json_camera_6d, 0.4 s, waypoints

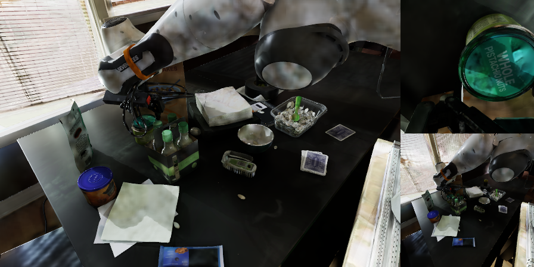R -189 -56 863, 9 66 75, -98 -9 19, 83. Camera 540, -5 -80 -60
{"arm": {"position": [-0.189, -0.056, 0.863], "rotation": [-0.192, 0.750, -0.633, -0.977, -0.088, 0.192], "gripper": 0.083}}

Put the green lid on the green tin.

{"arm": {"position": [-0.193, -0.046, 0.870], "rotation": [-0.182, 0.753, -0.633, -0.979, -0.077, 0.189], "gripper": 0.069}}
